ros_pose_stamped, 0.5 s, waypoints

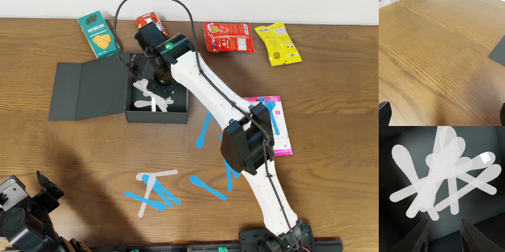R 455 21 98, 19 9 -98, 89 -43 14, 28. L 192 373 129, 77 45 -45, 53 -85 5, 90. Camera 31 45 924, 33 -10 -94, -11 -99 7
right_pose: {position: {x: 0.4545, y: 0.0208, z: 0.0981}, orientation: {x: 0.839, y: 0.533, z: 0.108, w: 0.013}}
right_gripper: {position: 0.0283}
left_pose: {position: {x: 0.1923, y: 0.3728, z: 0.1293}, orientation: {x: -0.814, y: -0.248, z: -0.511, w: 0.123}}
left_gripper: {position: 0.0896}

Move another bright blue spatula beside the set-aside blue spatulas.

right_pose: {position: {x: 0.3821, y: 0.0580, z: 0.1283}, orientation: {x: 0.842, y: 0.537, z: 0.045, w: 0.000}}
left_pose: {position: {x: 0.1810, y: 0.4314, z: 0.1406}, orientation: {x: -0.799, y: -0.306, z: -0.485, w: 0.181}}
